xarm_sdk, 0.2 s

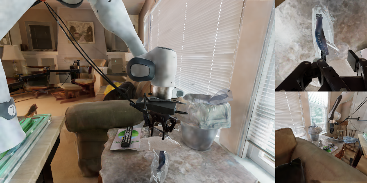R 548 -23 168, 0 3 -100, -74 67 2, 44. Camera 326 -478 483, 26 93 -25, 96 -27 2
arm.set_servo_cartesian([548.1, -23.1, 168.4, 179.0, 1.1, -132.0])
arm.set_gripper_position(428)

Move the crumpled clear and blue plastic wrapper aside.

arm.set_servo_cartesian([556.0, -37.6, 152.7, 180.5, 0.6, -127.7])
arm.set_gripper_position(430)
